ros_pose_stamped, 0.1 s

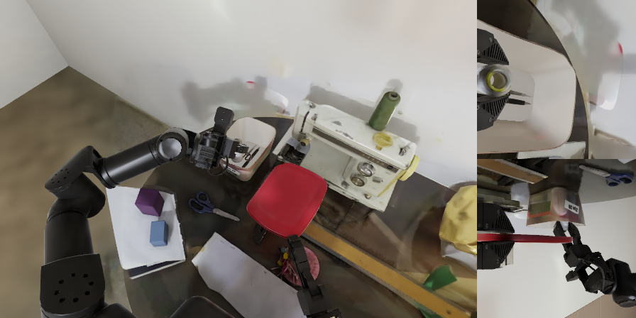R 373 -35 163, 72 69 2, 0 -3 100, 11. L 599 275 117, 62 7 -78, 13 -99 1, 41. Camera 123 -20 899, 46 28 -84, 50 -86 -1
right_pose: {position: {x: 0.3730, y: -0.0346, z: 0.1632}, orientation: {x: 0.279, y: 0.641, z: 0.661, w: 0.274}}
right_gripper: {position: 0.0111}
left_pose: {position: {x: 0.5985, y: 0.2754, z: 0.1170}, orientation: {x: -0.941, y: -0.062, z: -0.331, w: 0.017}}
left_gripper: {position: 0.0406}

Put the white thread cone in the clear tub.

right_pose: {position: {x: 0.3754, y: -0.0221, z: 0.1615}, orientation: {x: 0.278, y: 0.639, z: 0.663, w: 0.274}}
right_gripper: {position: 0.0000}
left_pose: {position: {x: 0.5963, y: 0.2751, z: 0.1012}, orientation: {x: -0.943, y: -0.062, z: -0.326, w: 0.017}}
left_gripper: {position: 0.0280}
